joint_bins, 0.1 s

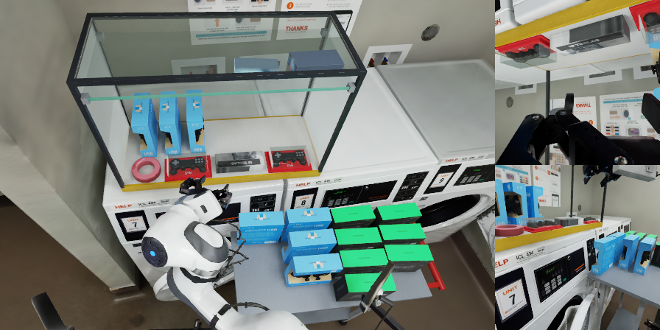R joints 60 -52 -29 -136 -80 111 75, 502 7 234, 80 -34 -50, 41 91 2, 71. Camera 4 -12 1028, 58 -8 -81, -5 -100 7

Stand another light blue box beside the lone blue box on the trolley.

134 130 119 133 126 137 121 206
